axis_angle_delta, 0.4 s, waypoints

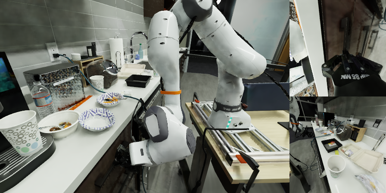R 540 223 -115, 73 -29 -62, -58 22 -79, 12. Camera 426 613 377, -1 -90 -43, -100 1 0

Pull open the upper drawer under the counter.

position: -8.7 3.7 -0.4; rotation: -0.47 0.31 0.83 0.3; gripper: 0.0
